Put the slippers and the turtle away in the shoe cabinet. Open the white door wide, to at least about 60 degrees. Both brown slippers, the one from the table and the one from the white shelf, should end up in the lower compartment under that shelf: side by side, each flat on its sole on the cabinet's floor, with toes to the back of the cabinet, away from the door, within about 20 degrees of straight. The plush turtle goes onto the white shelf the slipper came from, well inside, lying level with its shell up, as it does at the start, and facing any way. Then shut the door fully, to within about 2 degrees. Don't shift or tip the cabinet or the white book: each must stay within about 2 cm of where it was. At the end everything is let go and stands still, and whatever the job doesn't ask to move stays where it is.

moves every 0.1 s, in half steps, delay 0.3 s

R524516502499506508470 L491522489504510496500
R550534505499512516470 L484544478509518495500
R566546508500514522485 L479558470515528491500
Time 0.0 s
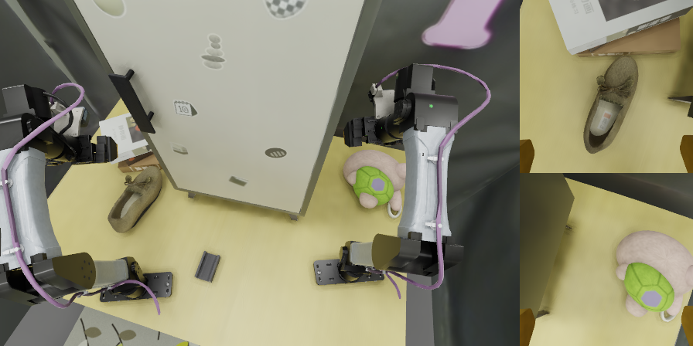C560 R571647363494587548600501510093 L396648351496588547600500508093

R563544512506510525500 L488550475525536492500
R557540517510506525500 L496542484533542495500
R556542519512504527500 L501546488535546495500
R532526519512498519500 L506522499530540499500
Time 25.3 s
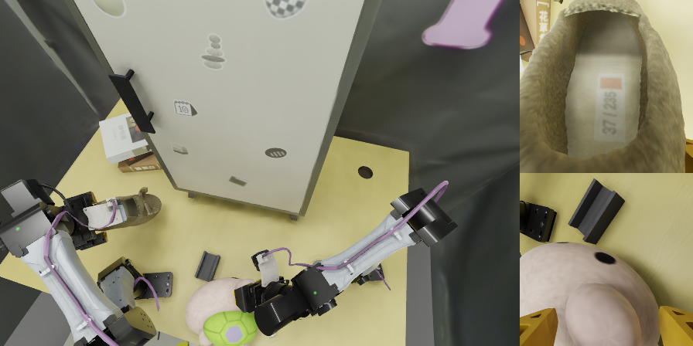C560 R492699279434570526573555540062 L399672317497588547530545416073

R498498498
R498498498
R498498498
R498498498
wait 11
R519470492
R540444486502500502500
R538422498510504505500
R532418527519510508500
R502428562533518507500
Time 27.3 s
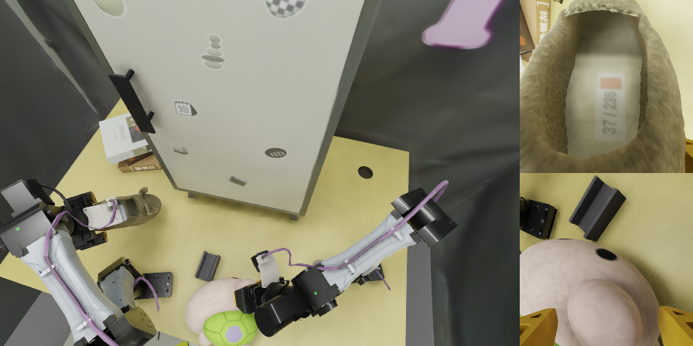C560 R494694275432569522571556543062 L399672317497588547530545416073

R480434581546518506500
R455428590553518509500
R439426595562518508500
R429424590564518508500
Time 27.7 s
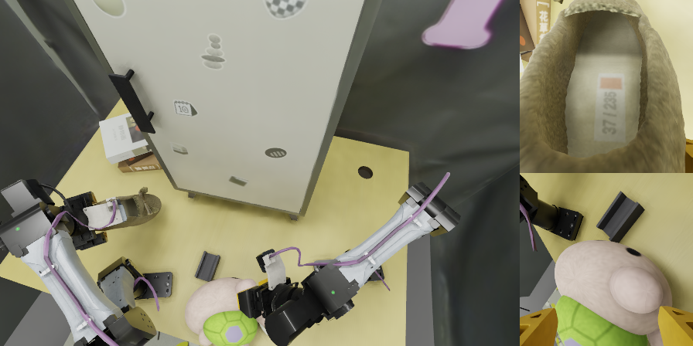C560 R492680279428562532569557545062 L399672317497588547530545416073

R420416583563516510500
R416404579561518514500
R417398575561518514500
R417392571561520514500
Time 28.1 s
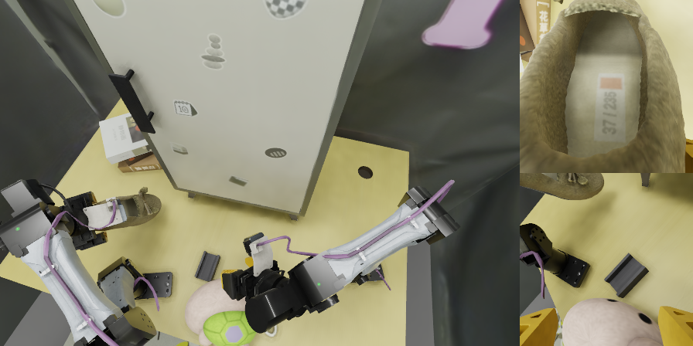C560 R481670292429548552571545555062 L399672317497588547530545416073

R419388569561524512500
R423384567557526511500
R428380566555528509500
R434378564551530509500
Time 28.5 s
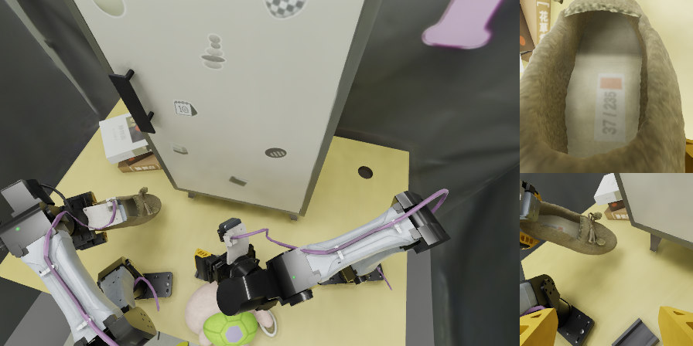C560 R469657300431530566572533561062 L399672317497588547530545416073

R438380560550532507500
R444384557546532506500
R451390554542532504500
R457394552540530504500
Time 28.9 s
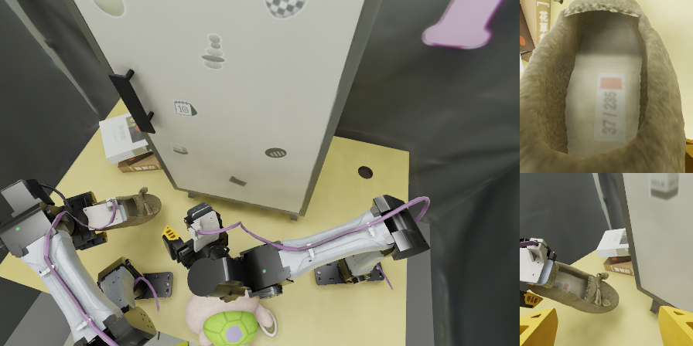C560 R456640309438509578578520559062 L399672317497588547530545416073

R463398549538530504500
R468404545536530503500
R472410544536528501500
R476416540538528502500
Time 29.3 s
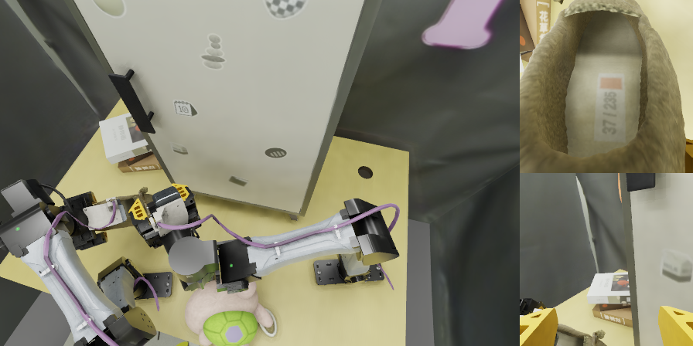C560 R447624316449490586585509551062 L399672317497588547530545416073

R480422538538530500500
R485428533542530500500
R490434525546532498500
R495458516539522496500
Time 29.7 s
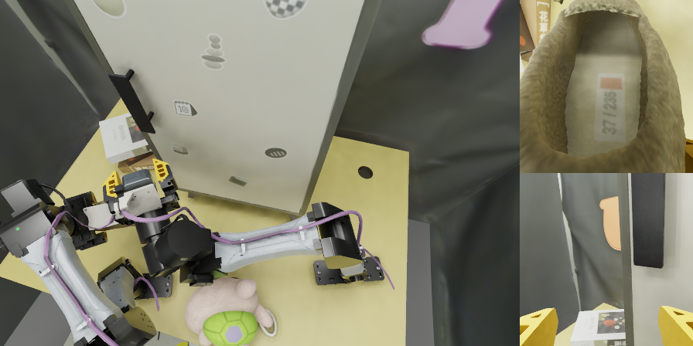C560 R442609322464475590592505539062 L399672317497588547530545416073

R497480508529514493500
R496496502519506492500
R490500499515502493500
R484504500513500493500
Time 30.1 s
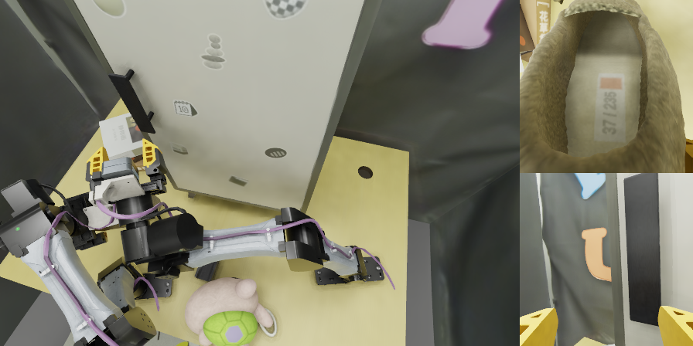C560 R442601325476463590596502527062 L399672317497588547530545416073

R480506500513498495500
R480508500511498495500
R482510500507498495500
R488508499
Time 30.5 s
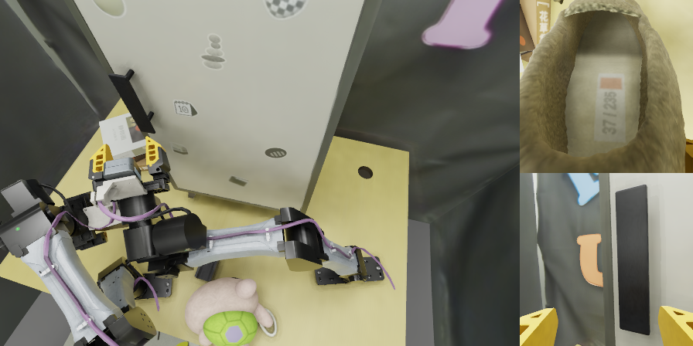C560 R443600325477459588597500526062 L399672317497588547530545416073

R496504500
R498504500
R498504500
R498506500
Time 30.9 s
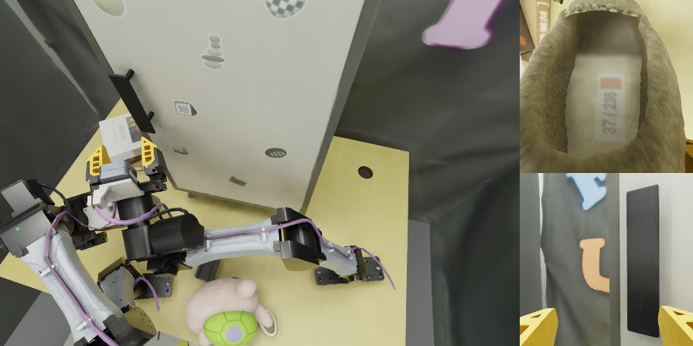C560 R441600325476457587597498526062 L399672317497588547530545416073

R498504502
R498506500
hold
hold
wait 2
